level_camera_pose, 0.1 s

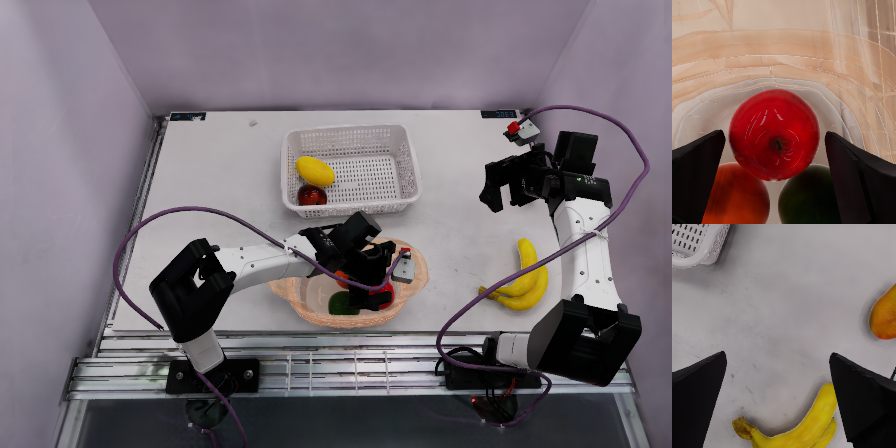R 338 742 516, -33 65 68, 91 1 42, 84. L 79 887 344, 67 73 -12, -15 -3 -99, 84. Camera 959, -2 86 50, 100 2 0
R585685379467565568591501542084 L520722336567573488485497401084

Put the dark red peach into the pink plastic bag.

R585685379467565569591501543084 L519718336569572488485498401084
